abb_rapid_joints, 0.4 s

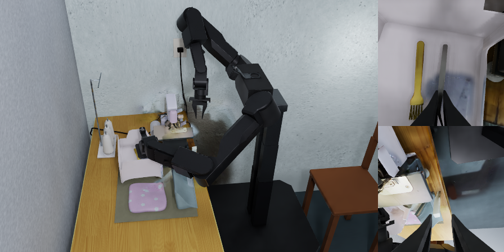R joints 50 164 -49 -138 62 16 -22, 243 -25 187, 7 34 -94, -99 17 -1, 26. L joints 60 -31 -66 74 64 -38 -55, 515 81 55, 15 -56 -81, -97 -26 0, 6. Camera 444 1510 1188, -8 -82 -56, -100 10 0
T_ROB_R: MoveAbsJ [49.6,164.1,-48.6,-138.2,62.3,16.0,-22.2], vmax, fine, tool0;
T_ROB_R: g_MoveTo 26.1;
T_ROB_L: MoveAbsJ [60.3,-30.9,-65.6,74.0,63.9,-38.0,-55.1], vmax, fine, tool0;
T_ROB_L: g_MoveTo 6.4;

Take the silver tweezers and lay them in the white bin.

T_ROB_R: g_MoveTo 26.5;
T_ROB_L: MoveAbsJ [60.2,-30.9,-65.5,74.0,63.9,-37.7,-55.1], vmax, fine, tool0;
T_ROB_L: g_MoveTo 32.0;
